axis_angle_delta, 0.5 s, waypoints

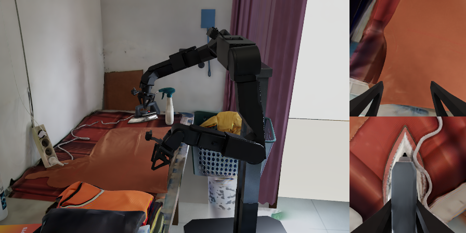R 525 -531 84, 17 13 -98, 60 -80 0, 27. L 484 251 94, 60 0 -80, 0 -100 -1, 70. Base. Camera 506 1587 787, -8 -94 -34, -100 8 0

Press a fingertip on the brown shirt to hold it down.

right position: 0.7 1.3 -0.5; rotation: 0.83 -0.46 0.33 1.1; gripper: 7.0
left position: 0.0 0.0 0.0; rotation: -0.93 -0.35 0.11 0.1; gripper: 7.0
base: 0.0 0.0 -0.1
